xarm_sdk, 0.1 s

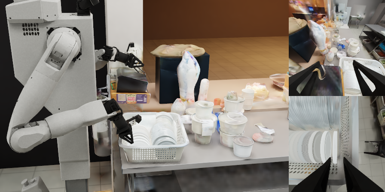R 303 -185 125, 47 -4 -88, -12 -99 -1, 34. L 405 215 420, 94 -1 -35, 1 -100 5, 89. Camera 152 -1744 936, 13 93 -34, 99 -14 0
right.set_servo_cartesian([302.6, -184.9, 124.9, -179.2, -28.3, -7.0])
right.set_gripper_position(322)
left.set_servo_cartesian([404.8, 215.2, 419.7, 172.2, -69.5, 7.6])
left.set_gripper_position(843)

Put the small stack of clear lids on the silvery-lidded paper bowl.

right.set_servo_cartesian([307.0, -184.2, 119.9, -179.1, -28.3, -7.2])
right.set_gripper_position(320)
